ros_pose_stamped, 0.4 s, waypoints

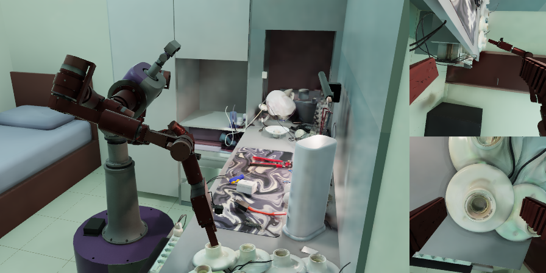R 555 -737 99, 31 -12 -94, 12 -98 16, 80. L 411 -196 77, 26 -95 -15, 8 -13 99, 92. Base. Camera 625 -1655 754, -10 93 -34, 99 10 0
right_pose: {position: {x: 0.5548, y: -0.7368, z: 0.0993}, orientation: {x: 0.983, y: 0.071, z: 0.151, w: 0.073}}
right_gripper: {position: 0.0795}
left_pose: {position: {x: 0.4113, y: -0.1961, z: 0.0770}, orientation: {x: 0.748, y: 0.119, z: 0.073, w: 0.649}}
left_gripper: {position: 0.0919}
base: {forward: 0.0000, left: 0.0000, turn_left: 0.000}

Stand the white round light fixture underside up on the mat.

right_pose: {position: {x: 0.5559, y: -0.7407, z: 0.0500}, orientation: {x: 0.984, y: 0.065, z: 0.141, w: 0.084}}
right_gripper: {position: 0.0798}
left_pose: {position: {x: 0.4111, y: -0.1963, z: 0.0770}, orientation: {x: 0.747, y: 0.118, z: 0.072, w: 0.650}}
base: {forward: -0.0001, left: 0.0000, turn_left: 0.000}
